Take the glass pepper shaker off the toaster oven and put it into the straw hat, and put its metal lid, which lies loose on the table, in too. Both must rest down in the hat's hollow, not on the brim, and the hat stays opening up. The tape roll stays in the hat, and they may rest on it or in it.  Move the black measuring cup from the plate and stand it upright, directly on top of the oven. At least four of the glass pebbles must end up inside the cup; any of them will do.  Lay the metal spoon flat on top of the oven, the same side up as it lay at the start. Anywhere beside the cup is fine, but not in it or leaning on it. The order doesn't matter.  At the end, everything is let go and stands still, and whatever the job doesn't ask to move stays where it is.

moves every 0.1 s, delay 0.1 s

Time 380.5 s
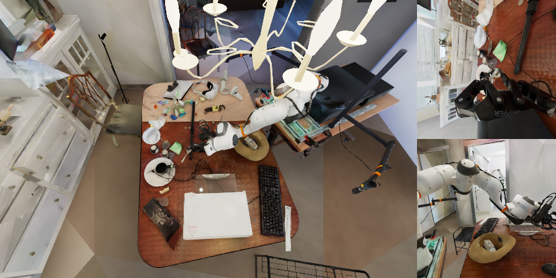C557 R467762397418556513557581514043e611674422

R455501497501491504490
R456510492501491504490
R468514491501493503490
R472516488501493502490
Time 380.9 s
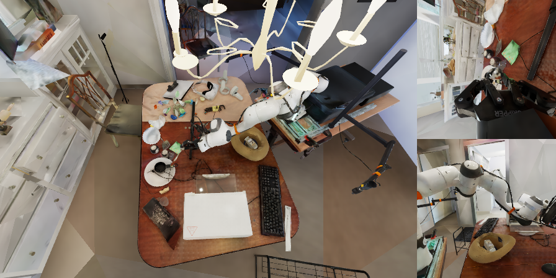C557 R455759399416553508553583516043e604678429

R474514488501494502490
R475511488502494502490
R478509492502496502490
R480509494502497502490
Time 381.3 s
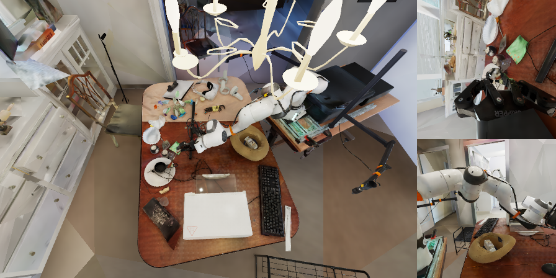C557 R449762396414552503551584518043e598685435

R483509495502497502490
R485509495502497502490
R487509495502498502490
R488509496501498501490
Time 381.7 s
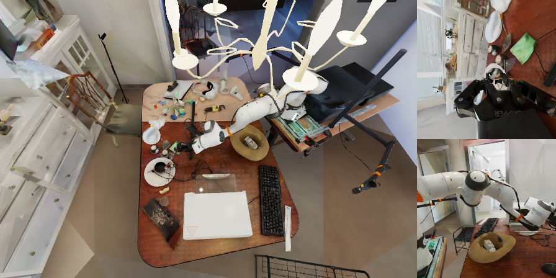C557 R445762395413550501549585519043e594690440

R488509496
R490509497
R493507498
R496507498
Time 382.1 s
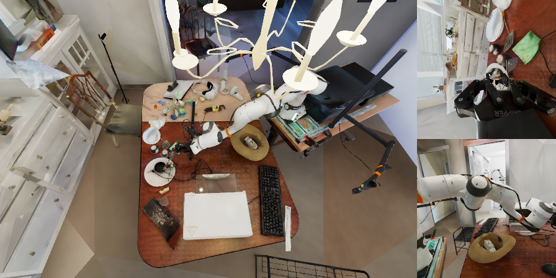C557 R442763395413550500549585519043e592695444

R498507498
R499507499
R500507499
R500506500
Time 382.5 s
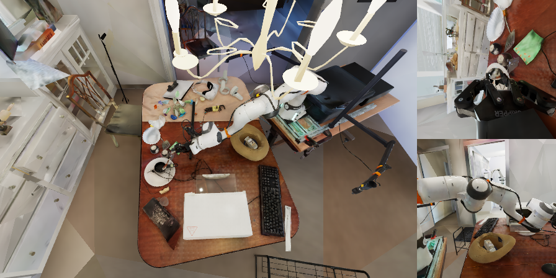C557 R441764394413549500548585519043e591698446

R500504500
hold
hold
hold
